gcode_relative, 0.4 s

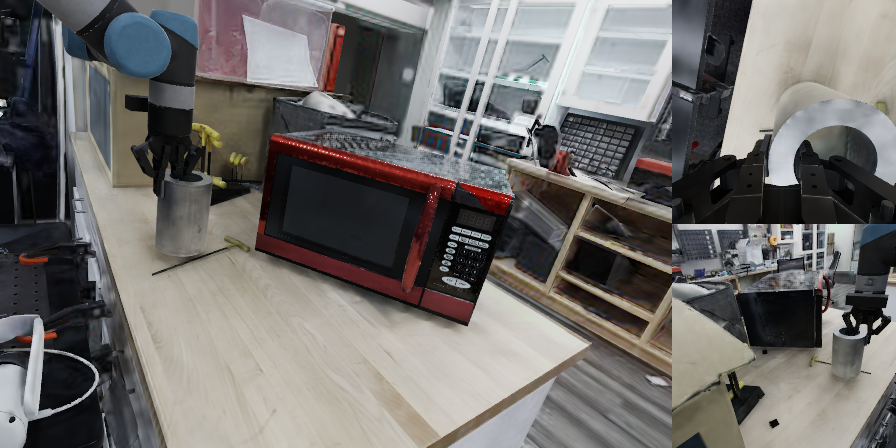R 450 168 162, -2 -1 -100, 97 26 -2, 20. Camera 255 -587 439, 60 71 -37, 80 -57 19

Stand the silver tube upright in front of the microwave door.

G91 G1 X20.6 Y-75.8 Z-5.7 A0.0 B0.0 C0.0 S0.0
